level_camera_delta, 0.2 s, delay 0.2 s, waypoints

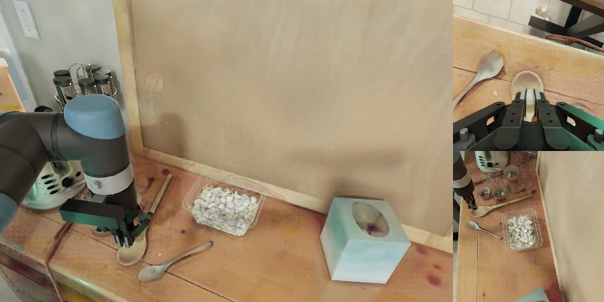R -187 485 369, -1 100 0, -99 -1 14, 10. Camera 547, 3 57 82, 100 -4 0

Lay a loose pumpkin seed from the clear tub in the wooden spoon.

R502526500500500500490
